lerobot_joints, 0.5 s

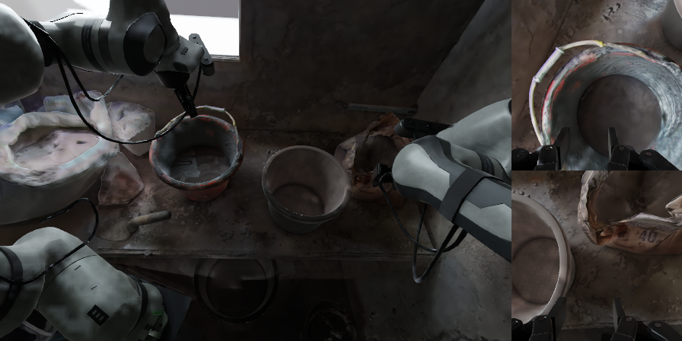R joints 12 -26 -6 -151 7 141 -11, 454 -236 281, 27 14 -95, 21 -97 -8, 50. L joints -15 -19 19 -135 0 128 51, 496 330 323, 19 -11 -98, -74 -67 -7, 42. Camera -8 1 847, 56 14 -82, 30 -95 5
{"right_j1.pos": 12.0, "right_j2.pos": -25.7, "right_j3.pos": -5.9, "right_j4.pos": -150.6, "right_j5.pos": 7.4, "right_j6.pos": 140.8, "right_j7.pos": -11.4, "right_grip.pos": 56, "left_j1.pos": -15.0, "left_j2.pos": -18.9, "left_j3.pos": 19.5, "left_j4.pos": -135.1, "left_j5.pos": -0.1, "left_j6.pos": 127.7, "left_j7.pos": 51.4, "left_grip.pos": 48}

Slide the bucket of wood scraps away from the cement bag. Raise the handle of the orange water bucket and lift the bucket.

{"right_j1.pos": 16.3, "right_j2.pos": -13.9, "right_j3.pos": -6.5, "right_j4.pos": -143.6, "right_j5.pos": 12.7, "right_j6.pos": 141.6, "right_j7.pos": -15.5, "right_grip.pos": 57, "left_j1.pos": -18.2, "left_j2.pos": -7.2, "left_j3.pos": 22.0, "left_j4.pos": -124.2, "left_j5.pos": -3.3, "left_j6.pos": 123.0, "left_j7.pos": 67.1, "left_grip.pos": 47}
